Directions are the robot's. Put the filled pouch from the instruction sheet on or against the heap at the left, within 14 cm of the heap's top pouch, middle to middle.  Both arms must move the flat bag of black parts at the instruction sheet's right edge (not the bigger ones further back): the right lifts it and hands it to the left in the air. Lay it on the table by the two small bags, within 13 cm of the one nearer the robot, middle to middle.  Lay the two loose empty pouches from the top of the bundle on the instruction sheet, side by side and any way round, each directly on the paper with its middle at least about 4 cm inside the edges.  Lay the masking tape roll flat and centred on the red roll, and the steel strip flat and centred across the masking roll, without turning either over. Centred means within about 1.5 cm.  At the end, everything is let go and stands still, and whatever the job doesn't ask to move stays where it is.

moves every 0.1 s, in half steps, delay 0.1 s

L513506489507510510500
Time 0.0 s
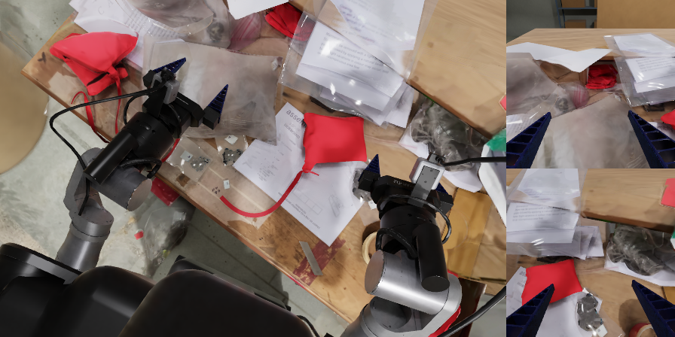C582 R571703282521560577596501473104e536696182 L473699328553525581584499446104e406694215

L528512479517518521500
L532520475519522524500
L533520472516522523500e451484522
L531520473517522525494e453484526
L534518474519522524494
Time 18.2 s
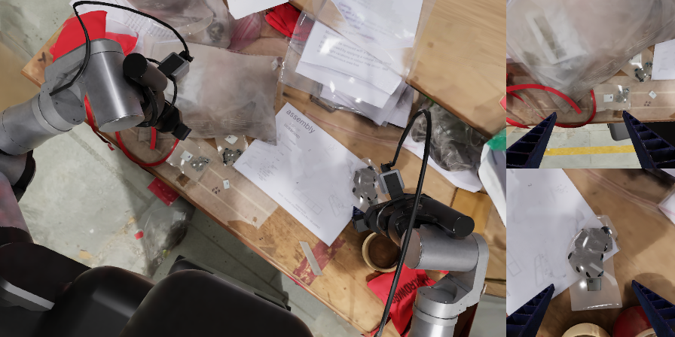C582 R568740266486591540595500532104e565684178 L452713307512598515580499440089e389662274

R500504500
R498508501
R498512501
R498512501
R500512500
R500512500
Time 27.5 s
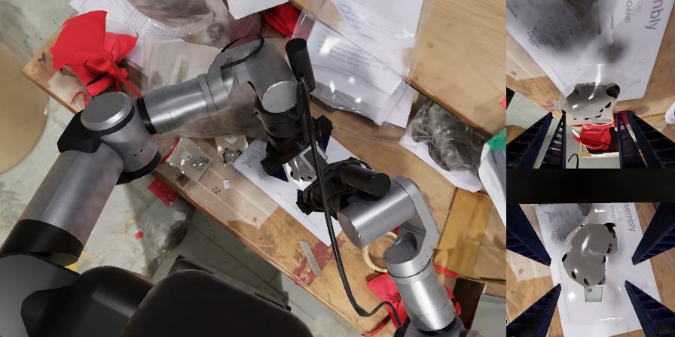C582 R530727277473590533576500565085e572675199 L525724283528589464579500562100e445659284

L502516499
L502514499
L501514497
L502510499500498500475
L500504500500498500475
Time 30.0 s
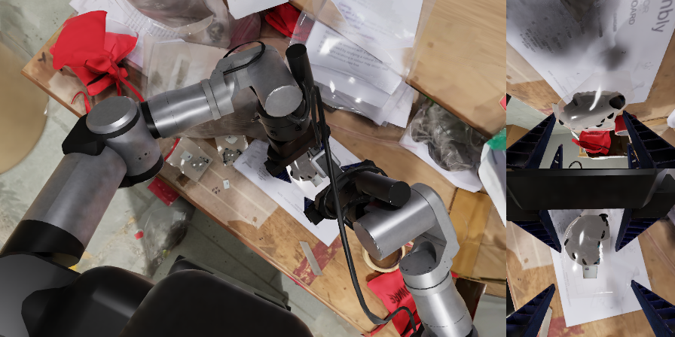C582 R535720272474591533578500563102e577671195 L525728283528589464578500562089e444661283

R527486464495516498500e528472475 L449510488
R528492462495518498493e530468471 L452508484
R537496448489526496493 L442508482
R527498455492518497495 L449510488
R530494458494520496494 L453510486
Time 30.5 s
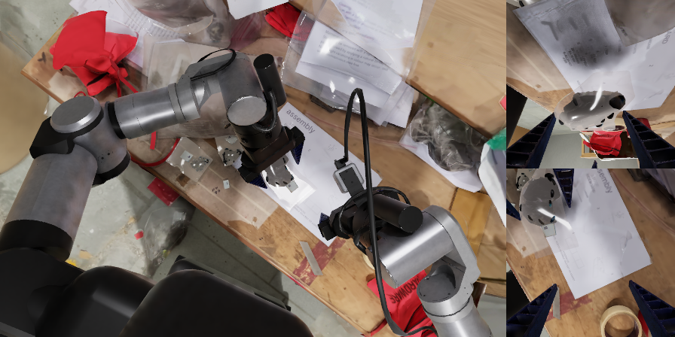C582 R544717261482594531589502546096e583666188 L512729279528589464578500562089e429665284

R538494447489528496495e528460466 L443512484
R529496459492520497500e528456475 L451512487
R529498459493518495495 L453512486
R533498445489526496495 L444516486
R528496457492520497500 L452516488
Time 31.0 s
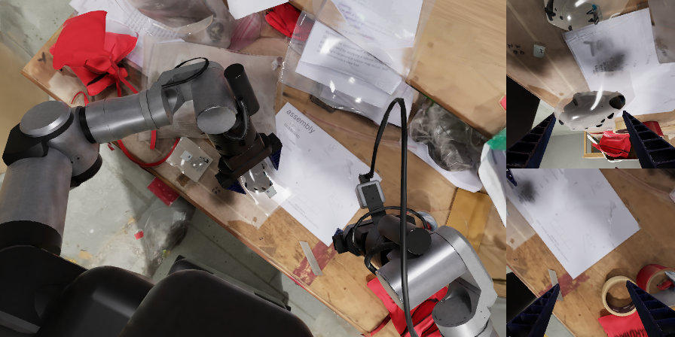C582 R553716250492596526597502525088e587659180 L499732276528589464578500562089e417666282

R529496456492520497494e518456469 L457518486500502500490
R536496446492528497495e520444459 L447522484502504499490
R528500457494520496500 L455522487
R522500460498520501493 L458522488498504501490e468512480
R530498453500530504493 L446528487
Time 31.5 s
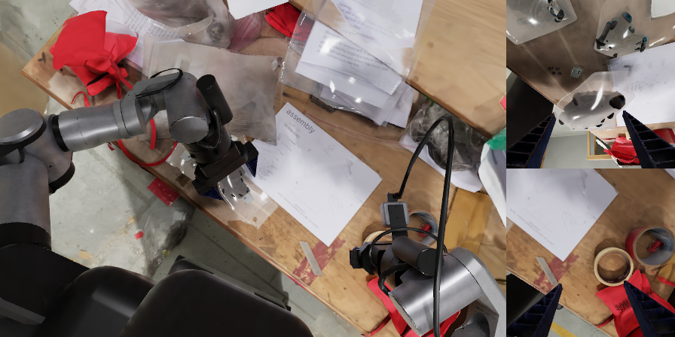C582 R561715239499598522600500504081e590650171 L487737273527589464580500560089e405667279

R522500464500522504500 L454524489
R522500464502522504494 L469524491500502500490
R529500452502532504494 L470532490
R536502442500536504491 L474538493
R536502442501536506493 L489532496
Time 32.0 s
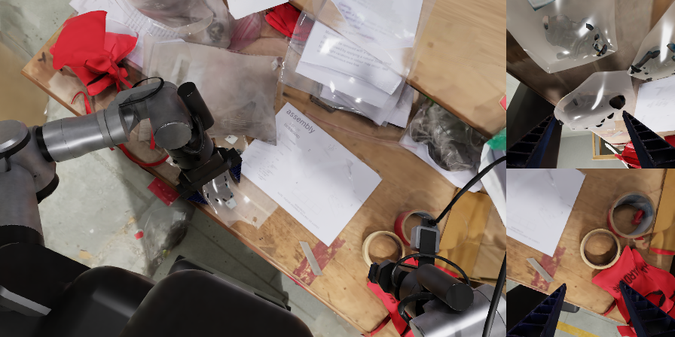C582 R569715228501597523597504478070e588642155 L478743271527589463581500558089e399669275

R536502442501538506491 L498518501
R536502442501538506493 L496508497
R536500442503538505491 L498504496
R538502441502538504493 L499504498
R522502464499522503500
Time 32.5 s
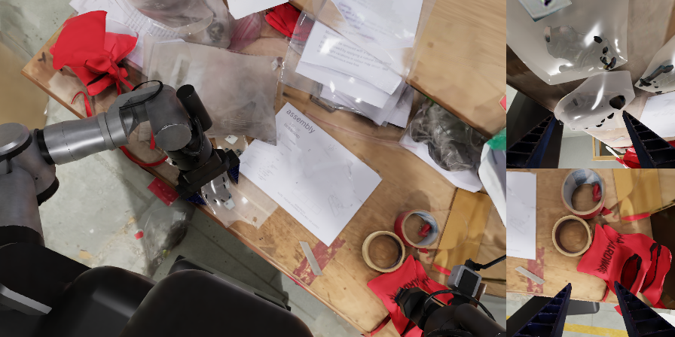C582 R578716214504597524584510447057e577642137 L477746271527589463581500558089e399670274

R519500470499520503493
R521500467502524504494
R521502462502524504500
R512502479499512503500
R509500482499510503494
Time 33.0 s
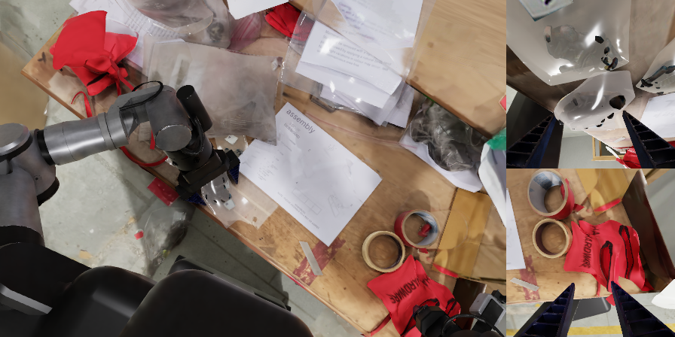C582 R583716206507597524572512432049e569644129 L477746271527589463581500558089e399670274

R512500483501512502494
R511502481501512502500
R508502485501510502500
R507500487499508503500
R506500490498506501500
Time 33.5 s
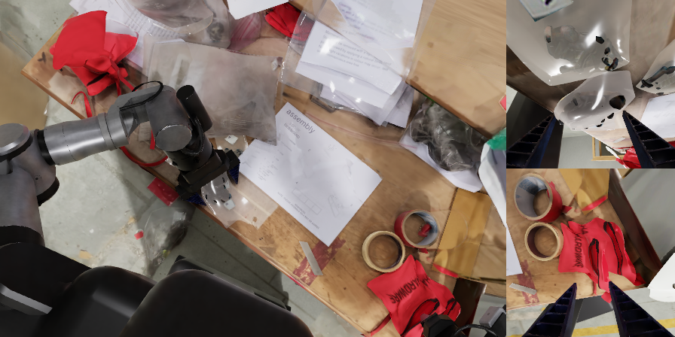C582 R586716202508597524566513426044e565645126 L477746271527589463581500558089e399670274

R506500490500506500500
R505500488500506500500
R505500488501506502500
R502502495
hold
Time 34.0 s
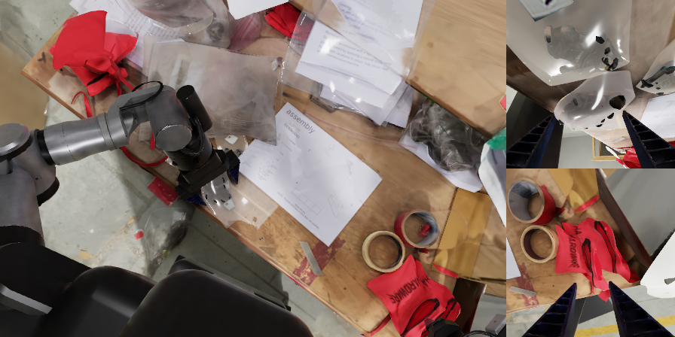C582 R588716199508597524562514423044e564645125 L477746271527589463581500558089e399670274

hold
hold
hold
R502524504 L500500500500502500515
R505546506497500499500 L500500500500502500515
R504556507 L500498500500500500511
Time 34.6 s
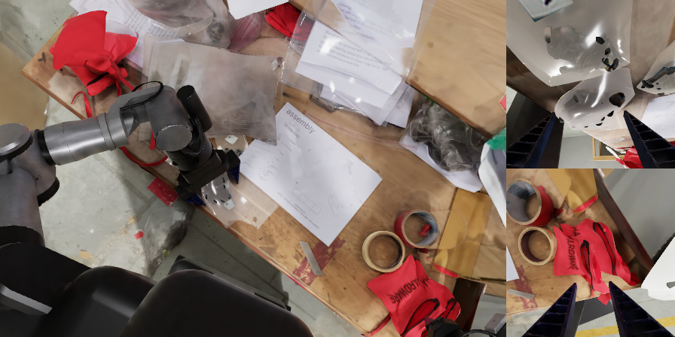C582 R588719200509597523561513422044e564646126 L477747270526589463581500558097e399670274

R504554509
R504540507 L495470507
R500526504 L490442516
R502514504 L493452517
R500506500498500501460 L487456520505504502500
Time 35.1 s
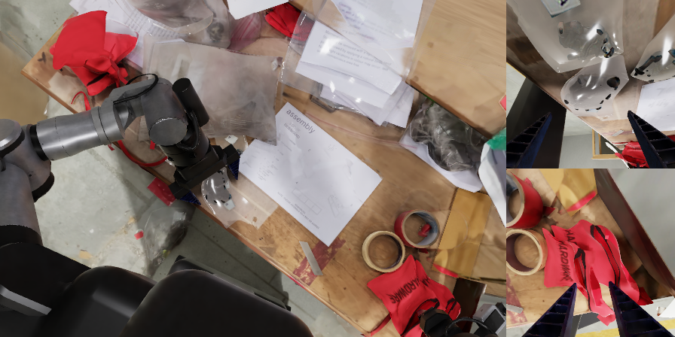C582 R589729201508597522561513422044e565650128 L476740272526589463581500558102e397667275

R500502500500500500460 L477446525506506504500
R500500500500500500470 L482450527507504501500
R500500500500500500480 L474458529511506504500
R500500500500500500480 L466458535513512509500
R500500500500500500480 L463452543518514509500
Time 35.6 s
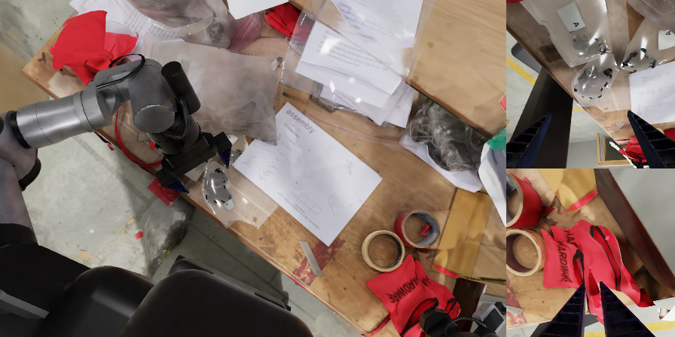C582 R589730202508597522561513422020e565650128 L470729278521592467584500554102e394660278

L479470526511508504500
R500474500 L466460535513510504500
R498448501 L447442551519516511500
R492432511 L440428568526520512500
R483430515 L443428564526520512500
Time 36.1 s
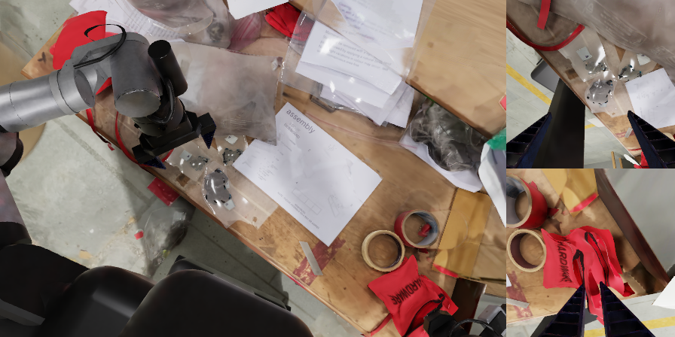C582 R589723202508597522561513422020e566648128 L459717289511597479590499543102e391650282

R488458513 L465458538515510508500
R498486505 L492486511
hold
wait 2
R482498527504506503490
R465500551508514507490
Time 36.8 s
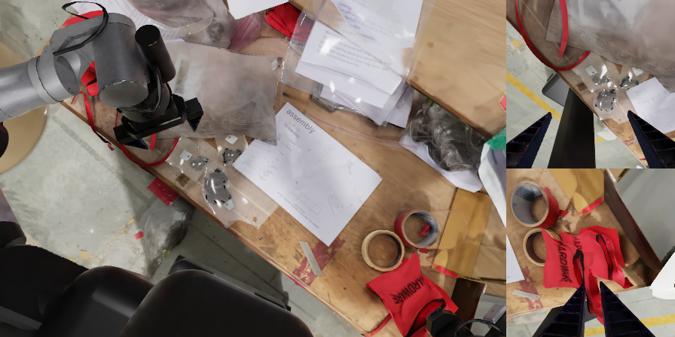C582 R586716204508597523560513421020e568646129 L453710296505599487593500537102e389643283

R457502562511516508490
R472500538507508505490
R470502538509508504490
R460508549511514508490
R449510559512514510490
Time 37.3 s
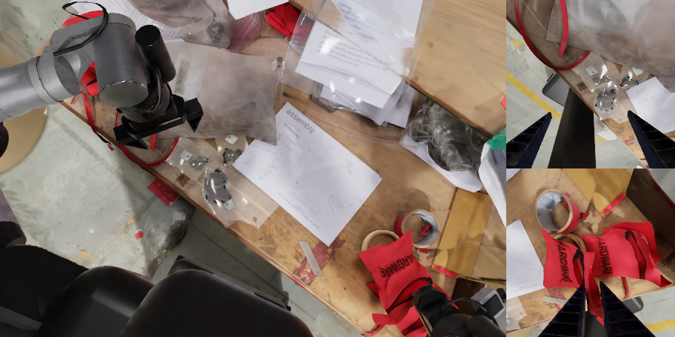C582 R578716216506595529548523415020e571651134 L453710296505599487593500537102e389643283

R470506538507508505490
R466508535508508507490
R458514546511516508490
R446516554512516510490
R464510536508508507490
